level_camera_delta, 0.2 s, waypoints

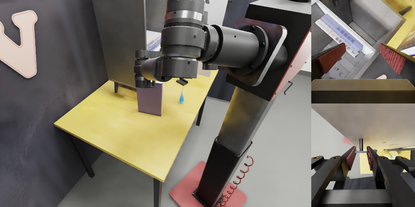R 391 289 1171, -17 94 -30, -87 0 49, 29. L 21 492 992, -65 42 64, -27 65 -71, 85. Camera 855, 0 66 75, 100 0 0

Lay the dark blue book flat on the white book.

R500500500500500500489 L502522456473495511501
